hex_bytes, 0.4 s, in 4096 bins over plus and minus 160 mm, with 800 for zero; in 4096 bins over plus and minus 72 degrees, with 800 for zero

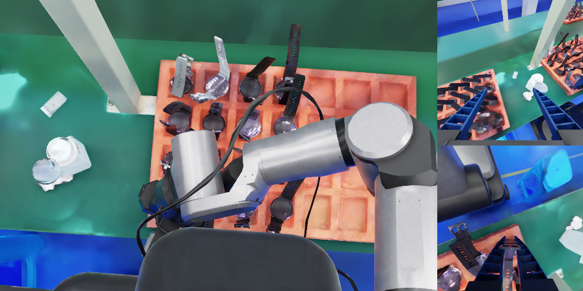R -100 1096 63, -27 95 -16, -90 -19 39, 19. L -424 909 145, 33 60 73, 90 2 -43, 102. Camera 1142, 0 98 18, 100 0 0

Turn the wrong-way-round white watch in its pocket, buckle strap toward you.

8138048077FE8067FBAF5800800800800800800000
